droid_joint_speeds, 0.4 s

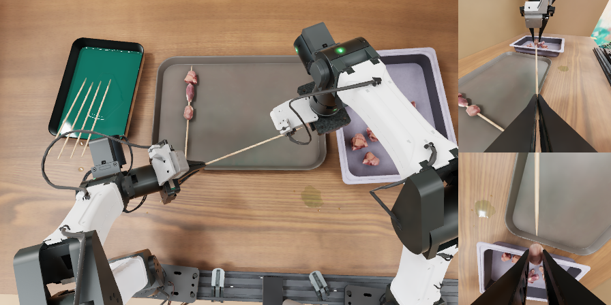R joints 28 118 102 -73 1 -90, 355 -64 117, 1 0 -100, 89 46 1, 20. L joints 21 77 22 -16 69 70, 236 170 105, 43 -84 -33, -89 -46 0, 3. Camera 32 53 880, 29 7 -95, 11 -99 -4

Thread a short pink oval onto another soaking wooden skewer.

[0.04, 0.00, -0.01, 0.01, 0.00, 0.04, 0.86, 0.00, 0.00, 0.00, 0.00, 0.00, 0.00, 1.00]
